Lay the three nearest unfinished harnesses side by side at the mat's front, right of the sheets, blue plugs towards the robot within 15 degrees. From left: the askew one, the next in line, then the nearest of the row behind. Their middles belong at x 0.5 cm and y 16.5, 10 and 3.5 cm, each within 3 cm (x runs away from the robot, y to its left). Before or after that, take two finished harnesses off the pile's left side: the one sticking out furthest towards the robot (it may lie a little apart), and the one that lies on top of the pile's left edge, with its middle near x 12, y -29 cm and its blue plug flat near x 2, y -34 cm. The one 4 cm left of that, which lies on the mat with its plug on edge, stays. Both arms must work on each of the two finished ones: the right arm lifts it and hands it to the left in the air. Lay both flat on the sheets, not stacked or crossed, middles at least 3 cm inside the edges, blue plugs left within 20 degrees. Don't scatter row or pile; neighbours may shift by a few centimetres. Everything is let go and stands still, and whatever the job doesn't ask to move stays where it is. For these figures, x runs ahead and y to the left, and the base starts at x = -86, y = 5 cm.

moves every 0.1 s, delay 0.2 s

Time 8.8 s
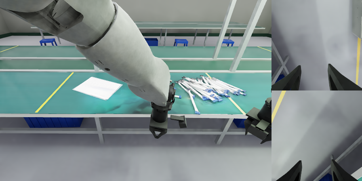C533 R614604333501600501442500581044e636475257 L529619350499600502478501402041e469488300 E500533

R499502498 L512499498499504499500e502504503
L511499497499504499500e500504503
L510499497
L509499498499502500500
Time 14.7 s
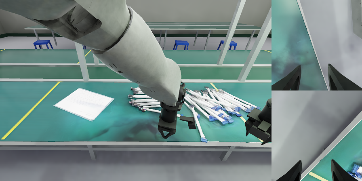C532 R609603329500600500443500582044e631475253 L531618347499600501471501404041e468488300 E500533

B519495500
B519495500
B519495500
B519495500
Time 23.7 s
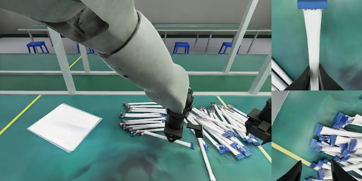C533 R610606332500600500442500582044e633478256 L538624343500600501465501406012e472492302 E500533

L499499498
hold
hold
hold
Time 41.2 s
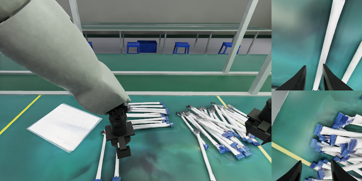C533 R610606332500600500442500582044e633478256 L488624339501600501405501469025e448480292 E500533

L518501516500481501500
L519500516500482500500
L519500516500482500500
L518500516500482501500
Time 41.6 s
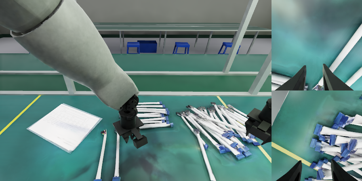C533 R610606332500600500442500582044e633478256 L496623347501600501419501441025e454482295 E500533

R493502499500496500495 L519500516500482500500
R485505497500491500495 L519500516500482500500e503512510
R476508494500486500495 L518500516500481500500e502513510
R471512491499484500500 L518501516500481500500
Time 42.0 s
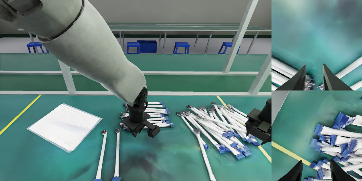C533 R607607332501600501436500577039e633478257 L505623353500600501438501422025e458486298 E500533

R468513490499482500500 L517500516500481501500
R467513491499481500500e497507514 L518500516500481501500
R467513490499481500495e498508515 L520500515499482500500
R467514490499482500495 L519501515499482500500
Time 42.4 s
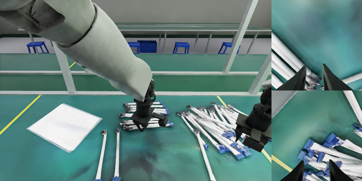C533 R594611330501600501418500557036e631479262 L512622360500600502462501407025e461490302 E500533

R468515489498482500495 L518501515500481500500
R471514490498483500500 L517501513500483500500
R481509493499488500500 L512501508500490500500
R485508494499491500500 L510501507500491500500
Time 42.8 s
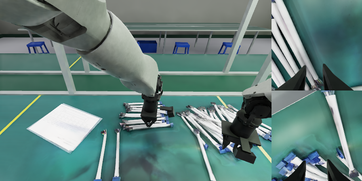C533 R583615327500600501408500538030e629481267 L518621365500600501485501401025e464494304 E500533

R485507495500491500500 L509500508499490500500
R484507494499491500500 L510500508499491500500
R487506494499493499500 L508500506500492500500
R492504497500495499500e499504506 L505501502500495500500
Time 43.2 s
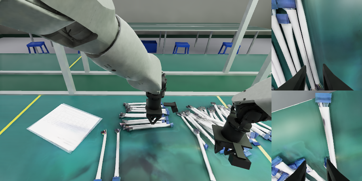C533 R577618325500600500404500526030e627482271 L521621369499600501498501400025e466497306 E500533

R493503498500496500500e501504504 L504501502500496500500
R493503498499496500500 L504501503500496500500
R493504497499496500500 L505501503499496500500
R492504497500496500500 L505501503499495500500
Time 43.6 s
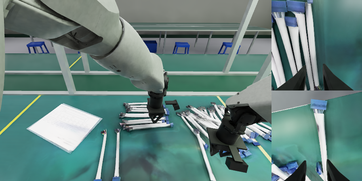C533 R574618325500600500402500520030e626483273 L523621370500600501504501400025e467498306 E500533

R493504497500496500500 L505501503500495500500
R494503497499496500500 L504501501500497500500
R497502499 L502500500
hold
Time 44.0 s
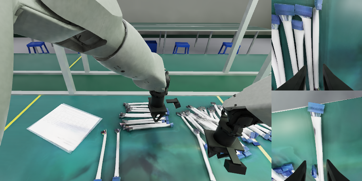C533 R572620324500600500401500515030e625484274 L525621371500600501510501400025e468499307 E500533

hold
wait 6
R500503500500499500500
R500506500501498500500
R500505499
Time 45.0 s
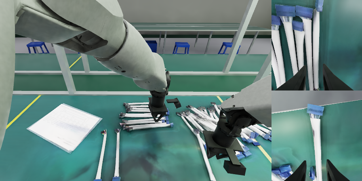C533 R571620324500600500401500513030e625484275 L525621371499600501510501401025e468499307 E500533

R500505499500498500500 L500503499
R500506500 L501505499
R500507500500498500500 L501506498
R500507500500498500500 L501507497
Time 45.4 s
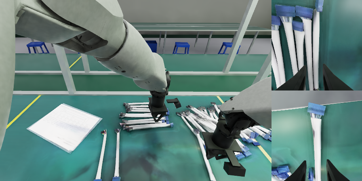C533 R571623323501600500401501510030e625486277 L525622371500600501510501401025e469500307 E500533

R500507500500498500500 L502507497e506502500
R500507500500498500500 L502507497e507502500
R501507500 L502508497
R500507501 L501508498
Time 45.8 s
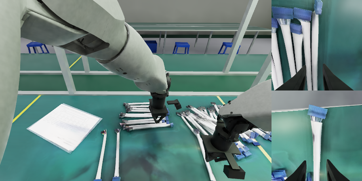C533 R571625323501600500400501507030e625487278 L526623371500600501511501401025e469501308 E500533

R500506502 L500508497
R500507501 L501508497
R501507501 L501508497
R501507501 L501507497
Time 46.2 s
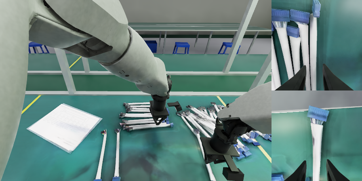C533 R571628323501600500400501506030e624489280 L527626370499600501511501401025e470502308 E500533

R501507501 L500504498
R500507501 L500502498
R500507501
R500507501
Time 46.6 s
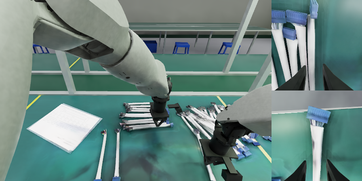C533 R571630323501600500400501507030e624490282 L527627370499600501511501401025e470503309 E500533

R501507501
R501507501
R501506501e493500505
R500506501e492499506
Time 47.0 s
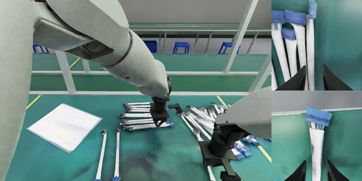C533 R571633323501600500400501506030e624492284 L527627369500600501511501401025e471503309 E500533

R501506502
R502507501
R500500500
hold
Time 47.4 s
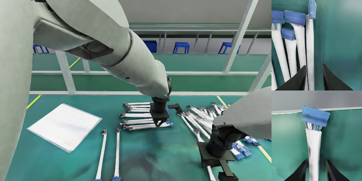C533 R570634323501600500400501506030e622492285 L527628369499600501511501401025e471503309 E500533

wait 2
R501501500500500500470 L500507500
R501500501500499500470 L500513500
R500500500500500500485 L500517499
R500501500500500500487 L500518498
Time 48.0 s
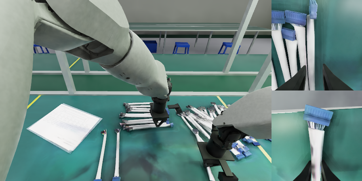C533 R570634323501600500400501506013e622492285 L527630369499600501510501401025e471504309 E500533

R500501500500500500487 L501510499499500500475
R500500500500500501487 L501504500500500500475
Re496497501 L500500502501500500489
Re496497501 L500499501500500500490
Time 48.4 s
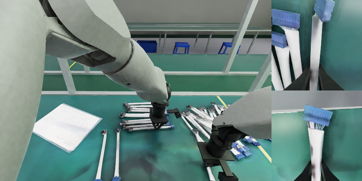C533 R570634323501600500400501506013e621491285 L527634369499600500510500401011e471506310 E500533

L500499501500500500490
L500499501500500500490
R501495499 L504499499
R500489499 L508498498
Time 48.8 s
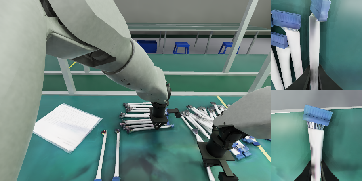C533 R570634323500600500400500505013e621489284 L527634369499600501510501401011e472506310 E500533

R500476501 L512495495
R500467502 L513492494
R501473503 L509493495
R501473502 L504483494500503500490
R501471500 L502474490500504500490
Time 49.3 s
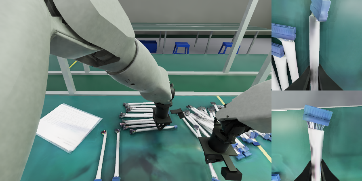C533 R570624324500600501400500505013e621484278 L531632367500600500510500400011e473504309 E500533

R501479500 L501475492501504500490
R500489503 L501481497
L499489498
L498493497499501500490
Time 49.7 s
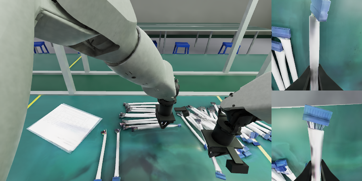C533 R570617324500600501400500505013e621480274 L533624364500600502505502400011e473500307 E500533

L499494496
L499493497
L499493499
L499495501
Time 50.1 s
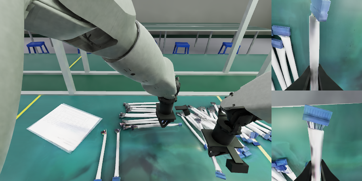C533 R570617324500600501400500505013e621480274 L532623363499600500505500400011e473498305 E500533

L499497501
hold
hold
hold
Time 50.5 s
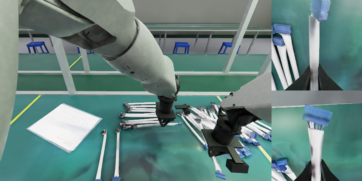C533 R570617324500600501400500505013e621480274 L532622363499600500505500400011e472496305 E500533

L495499496500506500490
L492500492500512500490
L487501487500516500490
L485501485500518500490
L482501483500519501490e483492496
L483500484500520500490e482493496
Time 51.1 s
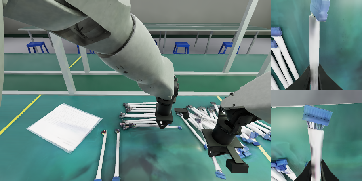C533 R570617324500600501400500505013e621480274 L527622358499600501478501402011e469493303 E500533

L483501483499519499490
L484501483500519500490
R497500503500496500490 L483501484500519500490
R494500505500491500490 L484501483499520500490
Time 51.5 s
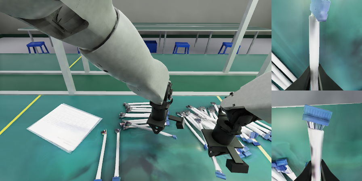C533 R570617324500600501400500505013e621480274 L522623352499600501454500411011e465490301 E500533

R491500507500487499490 L483501485500519500490
R488500510500485500490 L484501484500519500490e485493495
R486500511500483500490 L484501483500520500490e484494495
R486501511499481500490 L483501483500519499490
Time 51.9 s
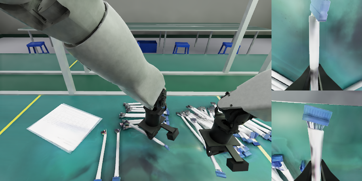C533 R567617326501600501401501486013e620482277 L514624344499600501428500431011e461486298 E500533

R485501512499481500490 L484500483500519500490
R486501512500481500490 L483500483500520500490
R486501511500481500490 L484501483500520500490
R485501511499481500490 L483502483499519500490
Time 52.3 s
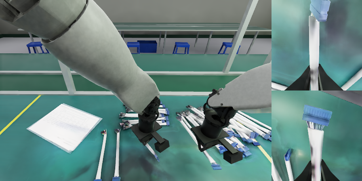C533 R561617331501600501409501459013e620486281 L508624338500600502411500455011e456483296 E500533

R485502512499481500490 L484502483499519500490
R486502512500481500490e482499511 L484501483500519500490
R487502511500482501490e475493510 L486505485500517500490
R487500513501481498490 L489510488499516500490
